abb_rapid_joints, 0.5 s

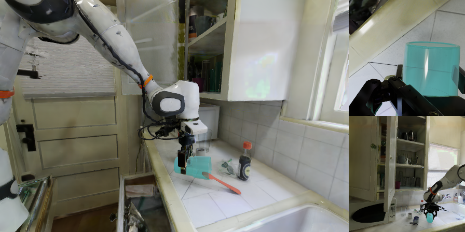R joints -5 22 -12 -118 8 140 32, 573 -162 66, 2 1 -100, 81 59 2, 71. Camera 235 -569 386, 55 81 -19, 83 -56 1
MoveAbsJ [-4.7,21.7,-11.5,-118.0,7.7,140.5,31.6], vmax, fine, tool0;
g_MoveTo 70.9;

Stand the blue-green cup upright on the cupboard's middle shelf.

MoveAbsJ [2.3,-1.9,-12.0,-127.1,-8.7,138.2,44.5], vmax, fine, tool0;
g_MoveTo 30.5;
